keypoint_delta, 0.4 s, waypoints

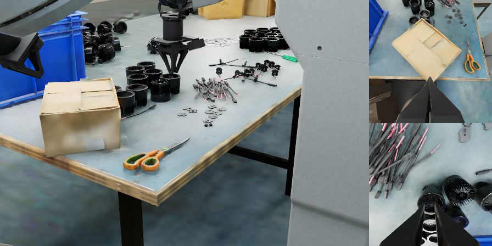R -34 353 1240, 0 100 0, -70 0 -71, 19. L -289 244 840, 34 77 54, 85 0 -53, 0. Camera 426, 0 39 92, 100 0 0

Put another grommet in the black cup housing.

R547490362483500514512500487 L500500500
